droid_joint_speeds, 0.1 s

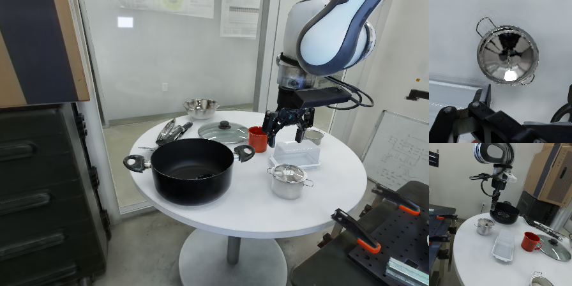R joints -14 -2 24 -155 0 154 24, 401 67 157, 0 -1 -100, 23 97 -1, 82. Camera 39 552 446, 74 -50 -45, -56 -83 2

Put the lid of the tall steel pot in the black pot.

[-0.03, 0.04, -0.02, -0.08, -0.05, 0.14, -0.01, 0.00]
